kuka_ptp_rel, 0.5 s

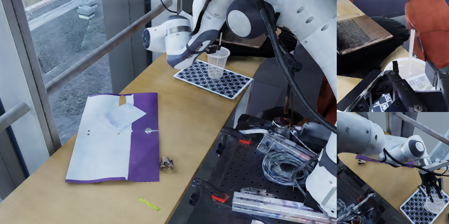R joints -11 55 -13 -78 -61 103 -49, 552 -454 164, -45 -82 -34, -88 48 0, 45. Camera 118 752 826, 37 -69 -63, -88 -48 0

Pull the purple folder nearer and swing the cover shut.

PTP_REL {A1 7.01, A2 -11.18, A3 4.58, A4 -15.88, A5 2.25, A6 3.61, A7 17.94}
GRIP(45.2)
